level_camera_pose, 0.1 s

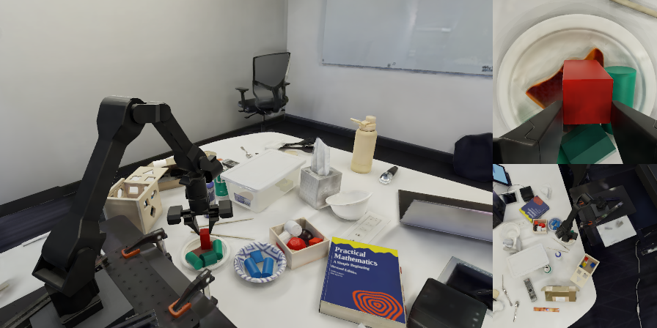R -147 562 694, 3 100 3, 99 -3 11, 27. Camera 644, -1 44 90, 100 3 0
R463641424503600503599497511027

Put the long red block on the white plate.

R463641424503600503599496511042
